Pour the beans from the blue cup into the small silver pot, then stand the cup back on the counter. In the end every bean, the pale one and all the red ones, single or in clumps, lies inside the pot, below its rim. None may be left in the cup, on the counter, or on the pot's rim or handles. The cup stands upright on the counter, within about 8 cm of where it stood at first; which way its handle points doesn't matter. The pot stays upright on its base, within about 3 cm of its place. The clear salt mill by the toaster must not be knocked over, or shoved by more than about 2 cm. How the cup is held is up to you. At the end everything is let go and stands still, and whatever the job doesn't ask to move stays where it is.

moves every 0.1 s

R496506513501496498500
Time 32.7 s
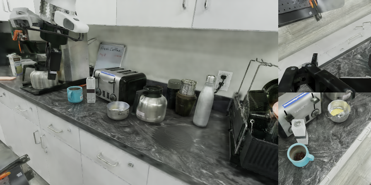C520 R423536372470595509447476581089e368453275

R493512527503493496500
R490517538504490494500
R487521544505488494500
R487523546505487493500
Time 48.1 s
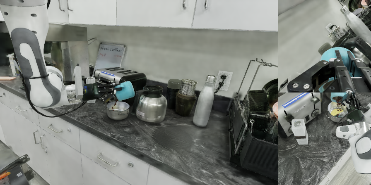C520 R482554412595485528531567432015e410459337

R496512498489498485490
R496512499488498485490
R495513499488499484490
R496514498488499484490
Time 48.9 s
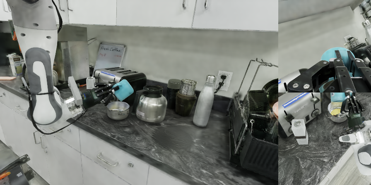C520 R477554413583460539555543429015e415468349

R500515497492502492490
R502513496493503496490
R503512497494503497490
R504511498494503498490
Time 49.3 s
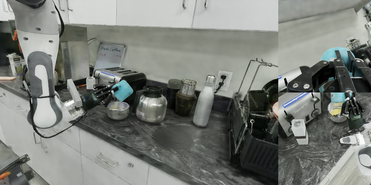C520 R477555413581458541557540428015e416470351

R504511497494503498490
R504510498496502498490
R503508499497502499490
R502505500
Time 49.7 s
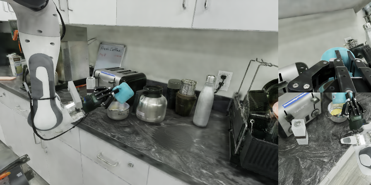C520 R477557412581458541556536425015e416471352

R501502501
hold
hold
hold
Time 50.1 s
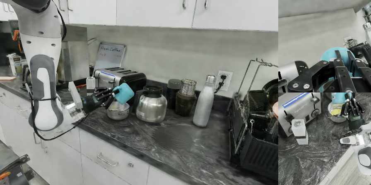C520 R478558413581458541556535425015e416471352

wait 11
R492486494503501506490
R485472489506503513490
R481471487509504520490
R482473487511504525490
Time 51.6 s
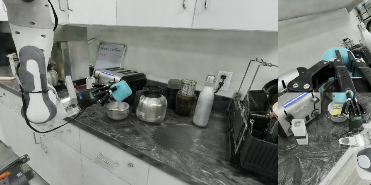C520 R474553411587465534548545424015e411466347

R486481485512504527490
R490490484512504527490
R492497484512504527490
R492502485512505527490
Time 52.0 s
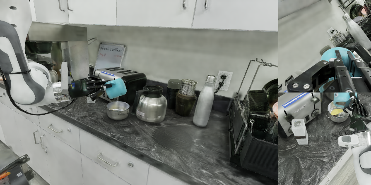C520 R470550407596485525529563428015e401455334

R491504486512505528490
R490505487512505527490
R489504488512505527490
R488504489513505526490
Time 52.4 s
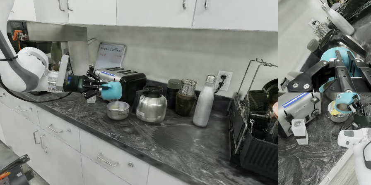C520 R467553404598509518505575434015e393449322

R487501490513506526490
R486497490513506526490
R486495491512506526490
R486493491511505525490
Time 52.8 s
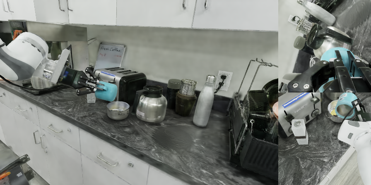C520 R463554401594533512479581445015e385447312

R486492493510505525490
R485492494510505525490
R483493496510505525490
R481494498510505524490
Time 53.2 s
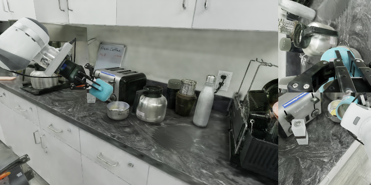C520 R458553399583555509453577457015e380447302

R477496501510505524490
R474497504510505524490
R470498508511505524490
R468499511511505524490
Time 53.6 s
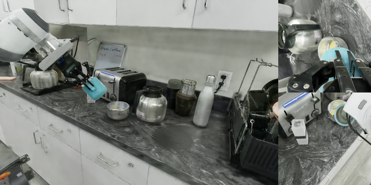C520 R450554400567574509431566470015e378447296

R464500516511505524490
R462500521511505524490
R460500526511505522490
R460499530510504520490
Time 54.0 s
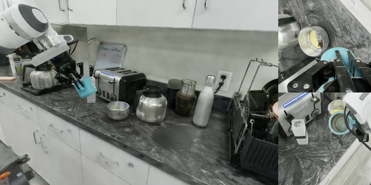C520 R437556403548587512414549484015e379447293

R468498529509503516490
R469499531508503515490
R468501532508503514490
R465503535508503515490
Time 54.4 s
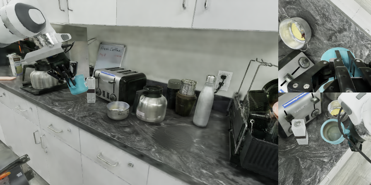C520 R425556409534593516407535492015e381447293

R463506538508504515490
R464508539508504515490
R465510541508505515490
R476508534506504511490
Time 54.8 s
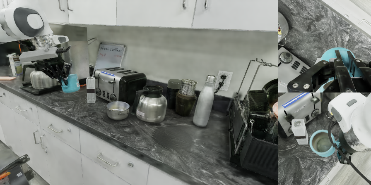C520 R413559416520596521402521498015e383446297

R482515536506504510490
R486521539506504510490
R485528543507505511490
R490524538506504509490
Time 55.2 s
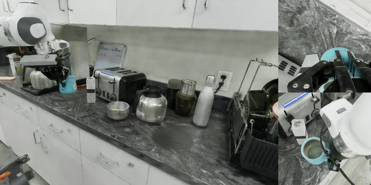C520 R406564423511596525401510503015e385446305

R493528539505504508490
R496531540505503507490
R497532541505502506490
R499530538504501505490
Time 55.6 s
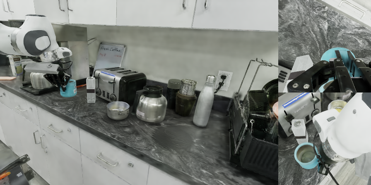C520 R403573430504596528400502508015e388448315

R501528533503500503490
R503524529503499501490
R504521525
R504518522
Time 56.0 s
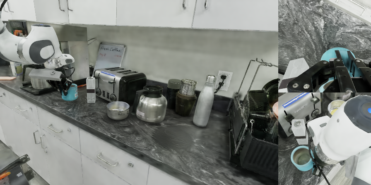C520 R402580434502596529400500509015e390450324

R504515520
R505511518
R506509517
R506509515
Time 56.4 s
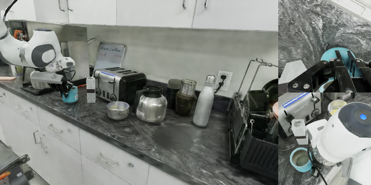C520 R401584436502596529400499509015e391451328

R506509514
R506510514
R506508513
R506505513
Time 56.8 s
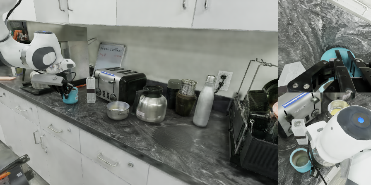C520 R401586437502596529400499509015e392452330

R506503512
R506503511
R506503511
R505503510
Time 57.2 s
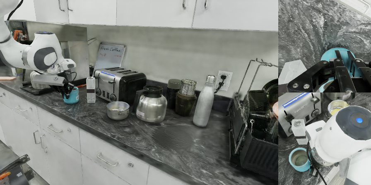C520 R402586438502595530400500507015e392452331

R503502507
R501502504
hold
R499501499
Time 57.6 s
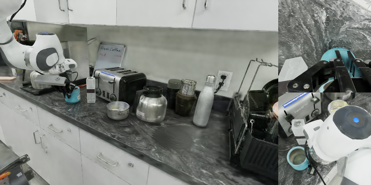C520 R403586440503595531400501507015e393453333

R499501498
R499501497499501501530
R499501497499501501530
R499499497499501501540
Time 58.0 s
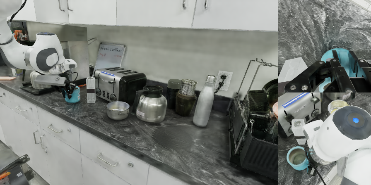C520 R403587440503595531400500508030e393453333

R499497497500500501535
R499485493500500501526
R499475489500500501516
R498458480500500500507
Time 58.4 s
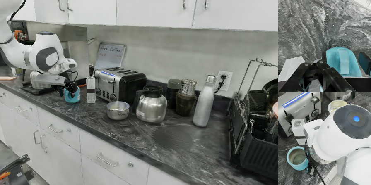C520 R403585440503595532400500509061e392452331

R497445469
R496439457
R496438448
R496455454
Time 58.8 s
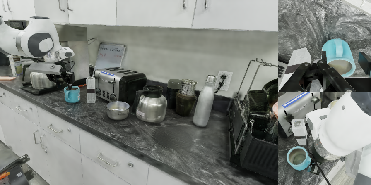C520 R403570435503595532401500510061e389448318

R497472463498498500500
R497488473498497500500
R498497481498497501500
R498500485498497501500
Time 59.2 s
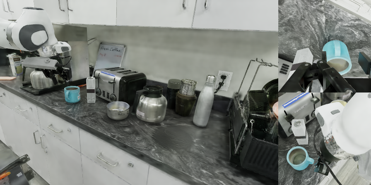C520 R402565430504595532401500510061e387447309

R498499488498497501500
R499497490
R500495493
R501496495
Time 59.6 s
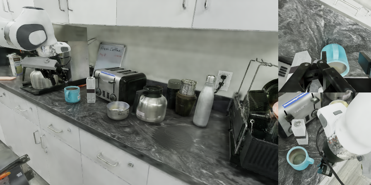C520 R402565427502595531400499508061e386446307

R501498498
hold
hold
R501501501
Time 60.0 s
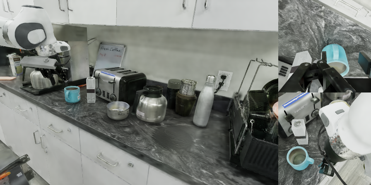C520 R402564427502595531400500508061e386446306

R501501502
R500501502
R500501502
R500501502
R500501502
R500501502
R500501502
R500501502
R500501502
R500501502
R500500502
R500499502
R500499502
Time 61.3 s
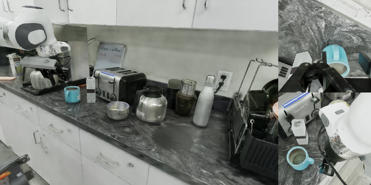C520 R402565426502595531400500508061e386446306

R500499502
hold
hold
hold
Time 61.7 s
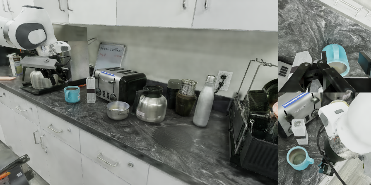C520 R402565427502595531400499508061e386446307

hold
hold
hold
hold
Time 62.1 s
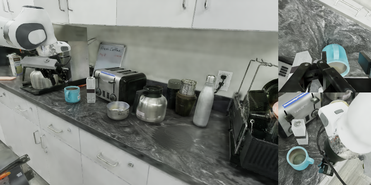C520 R402565427502595531400499508061e386446307

hold
hold
hold
hold
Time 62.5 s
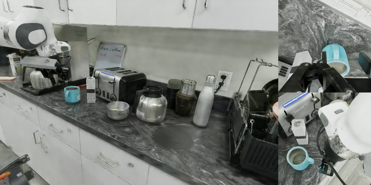C520 R402565427502595531400499508061e386446307

done
